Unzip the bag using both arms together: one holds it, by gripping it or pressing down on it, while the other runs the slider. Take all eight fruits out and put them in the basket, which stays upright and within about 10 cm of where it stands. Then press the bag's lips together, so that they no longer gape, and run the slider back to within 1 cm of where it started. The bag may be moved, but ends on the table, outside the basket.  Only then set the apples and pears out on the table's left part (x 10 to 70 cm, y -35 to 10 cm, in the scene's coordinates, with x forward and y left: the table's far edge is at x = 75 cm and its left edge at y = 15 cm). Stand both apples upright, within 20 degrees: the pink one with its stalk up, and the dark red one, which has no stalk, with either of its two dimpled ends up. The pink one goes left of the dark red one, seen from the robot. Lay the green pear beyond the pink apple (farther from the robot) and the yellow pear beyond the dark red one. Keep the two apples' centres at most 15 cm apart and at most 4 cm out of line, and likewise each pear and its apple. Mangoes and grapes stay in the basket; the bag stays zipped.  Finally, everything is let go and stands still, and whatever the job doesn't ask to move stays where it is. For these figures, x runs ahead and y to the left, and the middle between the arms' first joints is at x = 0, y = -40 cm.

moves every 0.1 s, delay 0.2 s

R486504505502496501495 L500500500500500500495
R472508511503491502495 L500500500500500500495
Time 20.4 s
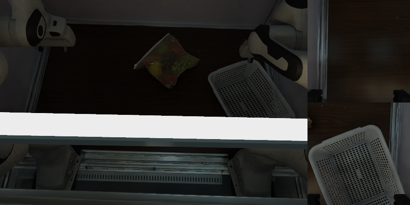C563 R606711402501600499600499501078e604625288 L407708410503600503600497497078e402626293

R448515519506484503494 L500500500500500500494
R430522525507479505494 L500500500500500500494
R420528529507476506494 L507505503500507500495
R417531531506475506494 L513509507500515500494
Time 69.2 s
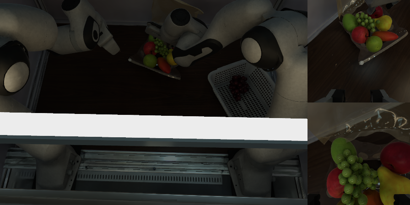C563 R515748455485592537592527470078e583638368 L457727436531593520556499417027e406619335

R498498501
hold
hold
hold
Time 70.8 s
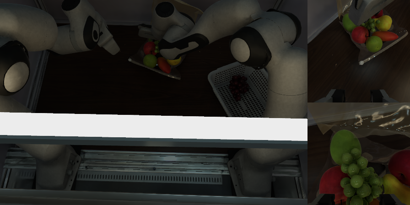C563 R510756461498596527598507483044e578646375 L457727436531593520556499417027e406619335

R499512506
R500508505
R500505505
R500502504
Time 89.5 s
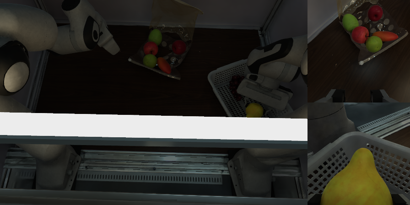C563 R610760368476574437412512546065e609621336 L457727436531593520556499417027e406619335

R491529492498498504500
R490522494499499504500
R490515496500500504500
R491509497500500504500
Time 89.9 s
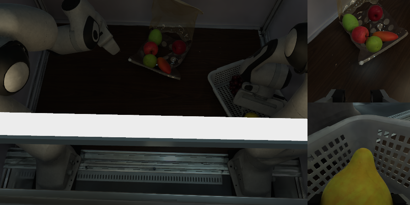C563 R610770365478570433410513543065e607624351 L457727436531593520556499417027e406619335

R492506498500500504500
R492504498501500504500
R492504498501500504500
R492504498501500504500
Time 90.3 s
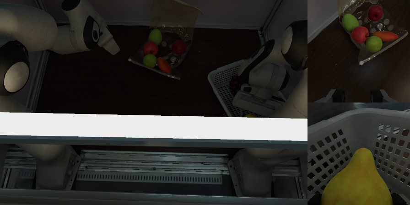C563 R610771365478570432410513542065e606626353 L457727436531593520556499417027e406619335

R493504497
R495503497
R497502497
R499500498
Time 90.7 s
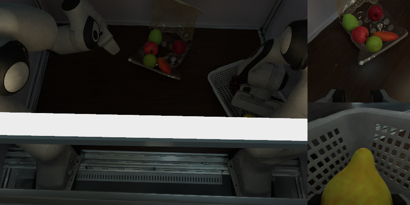C563 R608772365476570433410509543065e606626354 L457727436531593520556499417027e406619335

hold
hold
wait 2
R500499500500500500514
R500499500500500500514
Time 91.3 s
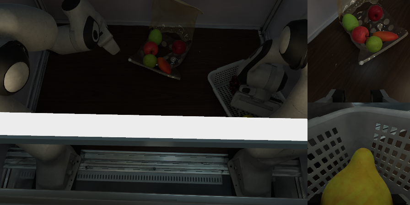C563 R607772364476570433410509542065e605626355 L457727436531593520556499417027e406619335

R500499500500500500509
hold
hold
hold
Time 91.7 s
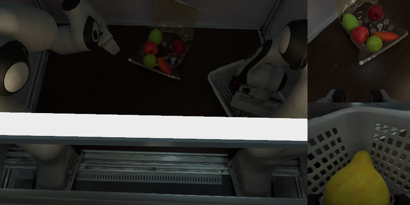C563 R607772364476570433410509542077e605626355 L457727436531593520556499417027e406619335

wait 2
R502484506
R504470512
R503449522501500499500
R504433532
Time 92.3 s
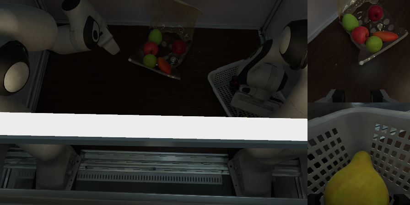C563 R607771365475570433410508542077e606625351 L457727436531593520556499417027e406619335

R497425540504499497500
R491422545505499496500
R471439546506498494500
R453457545507497492500
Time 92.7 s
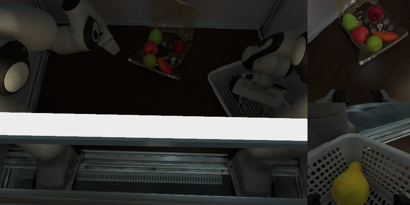C563 R606752376474572435410506543077e608621338 L457727436531593520556499417027e406619335

R436477543506496492500
R426490541505496493500
R424498542505497493500
R425504546505498493500
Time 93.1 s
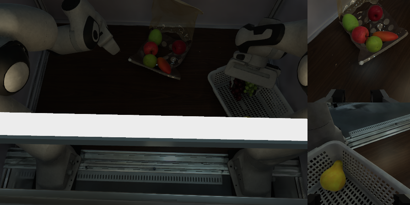C563 R590740389481579442408507540077e606619331 L457727436531593520556499417027e406619335

R426507549505499494500
R426508551505499494500
R425509552505499494500
R423509552505499494500
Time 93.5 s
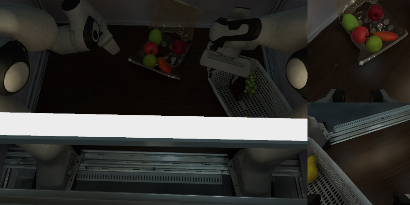C563 R567739401487585448407508537077e599621338 L457727436531593520556499417027e406619335

R422509552505499494500
R421509553505499495500
R421509554506499495500
R422510555507499494500
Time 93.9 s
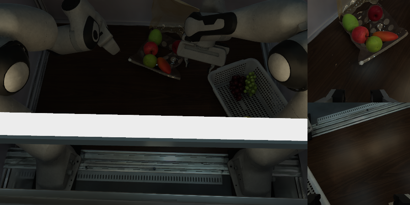C563 R544739414492589455407509535077e591625348 L457727436531593520556499417027e406619335

R423510556507498493500
R423511556507498492500
R423511557508498492500
R423512557507498492500
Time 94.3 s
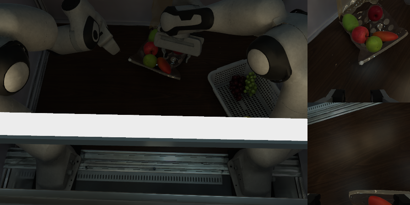C563 R521739427495592462406508534077e581633359 L457727436531593520556499417027e406619335

R439525559506498493500
R454538561505499493500
R474543555503500494500
R488542547501501494500
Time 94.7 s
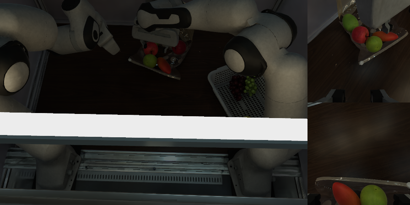C563 R501742440499595470405509531077e570645369 L457727436531593520556499417027e406619335

R496529534501501495500
R499515524501501495500
R501505517501501496500
R502500513501501496500
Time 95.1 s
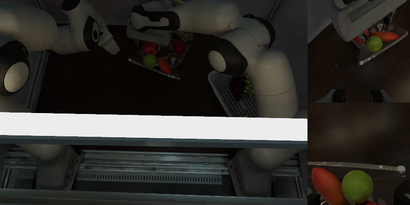C563 R497753449501595470406510531077e565656376 L457727436531593520556499417027e406619335

R503499511501501496500
R504501510500501496500
R503503508500501497500
R502503507
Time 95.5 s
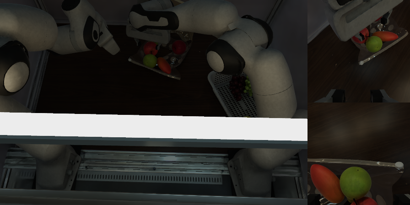C563 R497752450502596471406512531077e564658377 L457727436531593520556499417027e406619335

R501503504
hold
hold
R500498499
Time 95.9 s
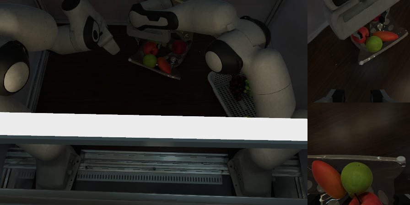C563 R498753452504595470406514532077e564660378 L457727436531593520556499417027e406619335

R500498498
R500498498
R500498498
R500498498
R500498498
R501498498
R501499499
R501499499
R501499499
R504513496500508500500
R507528492500516500500
R507537490500516500500
